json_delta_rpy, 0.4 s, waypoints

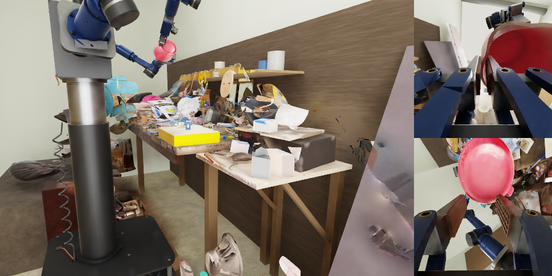R 299 64 505, 9 92 -38, -34 -33 -88, 39. L 371 140 456, -3 -100 6, -99 4 13, 6. Camera -75 -1147 261, 44 88 -18, 89 -45 0

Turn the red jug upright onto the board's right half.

{"right": {"position": {"x": 0.7, "y": 0.1, "z": 4.7}, "rotation": {"roll": 0.2, "pitch": 0.3, "yaw": -0.4}, "grip": 0.31}, "left": {"position": {"x": 0.1, "y": 0.0, "z": -0.2}, "grip": 0.00}}
